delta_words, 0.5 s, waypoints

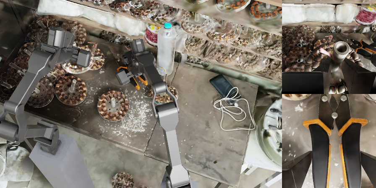R -35 1249 862, -26 89 37, 84 2 55, 73. L -258 1045 831, 26 67 70, 93 1 -36, 13. Camera 1313, 0 86 52, 100 0 0

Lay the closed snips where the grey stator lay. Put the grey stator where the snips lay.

R down 48 away 4 tipaway 0 close 35 L right 0 tipaway 0 close 13
